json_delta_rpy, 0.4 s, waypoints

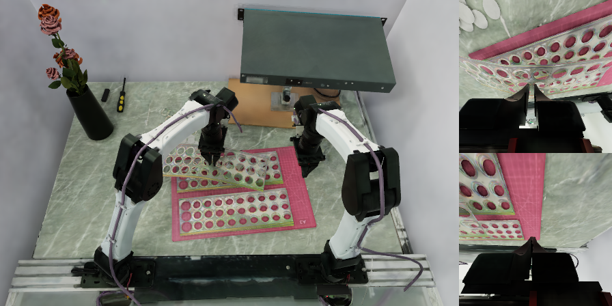R 282 -251 88, -2 -1 -100, 10 -100 1, 0. L 327 37 87, 5 -6 -100, -20 -98 5, 9. Camera -170 6 949, 52 -2 -85, -2 -100 1

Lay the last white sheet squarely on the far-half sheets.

{"right": {"position": {"x": -0.3, "y": 0.0, "z": 0.0}}, "left": {"position": {"x": 8.5, "y": -40.1, "z": 7.8}, "rotation": {"roll": -1.2, "pitch": 0.2, "yaw": 15.4}, "grip": 0.00}}
